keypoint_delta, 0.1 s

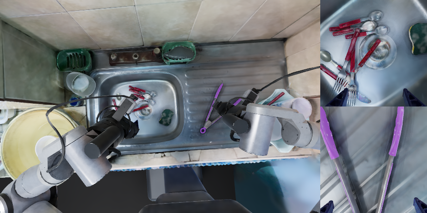R 278 677 9, 15 97 21, 80 0 -60, 87. L -118 619 -9, 21 93 31, 83 0 -56, 61. Camera 871, 0 100 5, 100 0 0

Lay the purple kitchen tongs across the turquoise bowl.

R496506502497500503505500498 L500500500496500503503500498
